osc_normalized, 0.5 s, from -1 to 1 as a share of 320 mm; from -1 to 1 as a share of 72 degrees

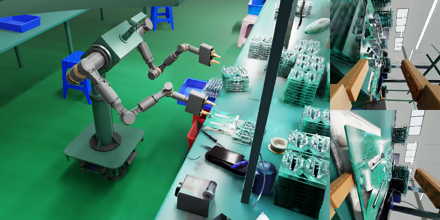R 848 -110 51, 98 2 -20, 20 1 98, 66. L 760 361 153, 94 -34 -6, 4 -7 100, 37. Base. Camera 1190 -1689 1099, -31 77 -55, 93 37 0

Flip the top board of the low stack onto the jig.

[-0.043, -0.002, 0.007, 0.001, -0.003, 0.000, -0.83, 0.000, 0.000, 0.000, 0.000, 0.000, 0.000, -0.02, 0.000, 0.000, 0.000]
